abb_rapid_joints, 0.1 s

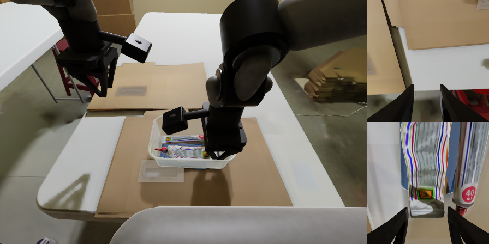R joints -109 37 -91 -129 71 63 -24, 292 -18 39, 0 0 -100, 100 2 0, 45. L joints -118 70 -98 -115 23 26 -78, 378 221 135, 1 0 -100, -100 9 -1, 30. Torso joints 400. Base. Camera 63 56 365, 69 -1 -73, 0 -100 1
T_ROB_R: MoveAbsJ [-108.8,36.9,-90.6,-128.8,70.5,63.3,-24.2], vmax, fine, tool0;
T_ROB_R: g_MoveTo 45.1;
T_ROB_L: MoveAbsJ [-118.4,70.3,-97.6,-114.6,22.7,25.6,-78.1], vmax, fine, tool0;
T_ROB_L: g_MoveTo 29.5;
Set_torso [400.2];
Set_base [0.0,0.0,0.0];

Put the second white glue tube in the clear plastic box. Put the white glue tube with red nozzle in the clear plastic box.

T_ROB_R: MoveAbsJ [-109.0,37.0,-90.4,-128.8,70.5,63.3,-25.2], vmax, fine, tool0;
T_ROB_R: g_MoveTo 44.9;
T_ROB_L: g_MoveTo 28.6;
